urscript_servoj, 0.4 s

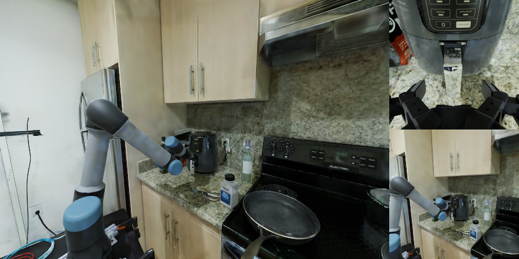R joints -186 -77 122 -181 -69 -19, 630 155 154, 71 29 -65, 37 -93 0, 85. Camera 29 -646 530, 62 77 -14, 78 -63 -1
servoj([-3.2531, -1.3459, 2.1255, -3.1577, -1.1969, -0.3303])
rq_move(0)

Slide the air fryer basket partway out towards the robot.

servoj([-3.2271, -1.2543, 2.0696, -3.2047, -1.2152, -0.3112])
